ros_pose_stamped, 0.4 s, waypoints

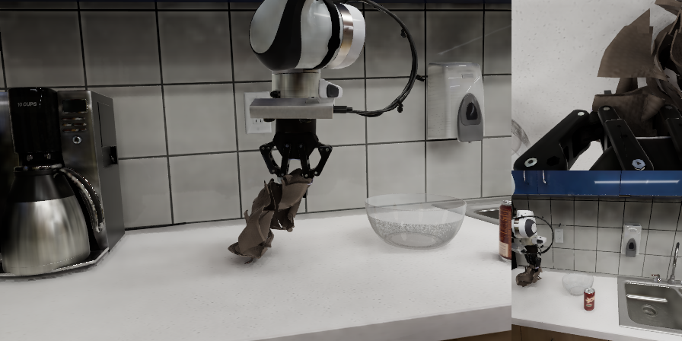R 646 153 138, 13 1 -99, 44 90 6, 32. Camera 5 340 244, 98 -17 -10, -18 -98 -5
pose: {position: {x: 0.6459, y: 0.1535, z: 0.1375}, orientation: {x: 0.226, y: 0.972, z: 0.017, w: 0.061}}
gripper: {position: 0.0324}

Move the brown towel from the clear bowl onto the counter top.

pose: {position: {x: 0.6455, y: 0.1570, z: 0.1193}, orientation: {x: 0.226, y: 0.973, z: 0.009, w: 0.035}}
gripper: {position: 0.0000}
